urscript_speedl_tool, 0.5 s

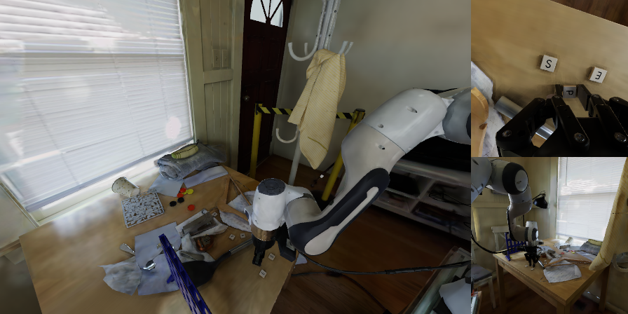R 103 646 351, 0 100 -1, -36 -1 -93, 31. Camera 659, 1 52 85, 100 -3 0

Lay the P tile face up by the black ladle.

speedl(in_tool([0.000, 0.000, -0.001, 0.01, -0.01, 0.00]), a=5)
rq_move(254)
